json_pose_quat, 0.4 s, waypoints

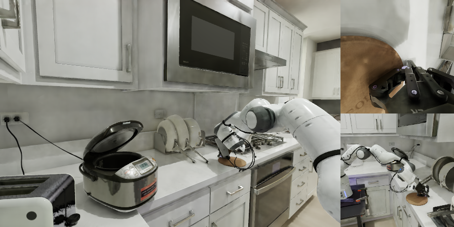R 744 -450 13, 68 -17 -72, 70 -16 70, 0. Camera -2 572 431, 80 -60 -8, -60 -80 1
{"arm": {"position": [0.744, -0.450, 0.013], "rotation": [0.298, 0.726, 0.575, 0.231], "gripper": 0.000}}

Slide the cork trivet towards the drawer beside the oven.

{"arm": {"position": [0.714, -0.443, 0.014], "rotation": [0.285, 0.728, 0.583, 0.222]}}
